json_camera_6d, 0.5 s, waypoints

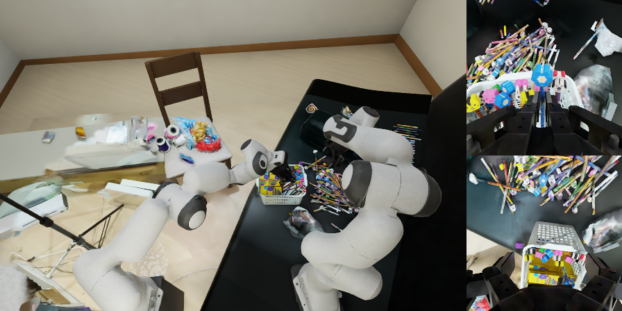R 457 16 1258, -22 56 80, 9 83 -56, 85. L 300 121 1321, 74 52 42, -24 79 -57, 7. Camera 1369, -3 -56 -83
{"right": {"position": [0.457, 0.016, 1.258], "rotation": [0.972, 0.047, 0.229, 0.090, 0.827, -0.555], "gripper": 0.085}, "left": {"position": [0.300, 0.121, 1.321], "rotation": [0.630, -0.322, -0.706, -0.235, 0.788, -0.569], "gripper": 0.007}}

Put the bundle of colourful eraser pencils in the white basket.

{"right": {"position": [0.457, 0.016, 1.258], "rotation": [0.972, 0.048, 0.228, 0.090, 0.827, -0.555], "gripper": 0.085}, "left": {"position": [0.297, 0.149, 1.365], "rotation": [0.625, -0.321, -0.712, -0.235, 0.793, -0.563], "gripper": 0.020}}
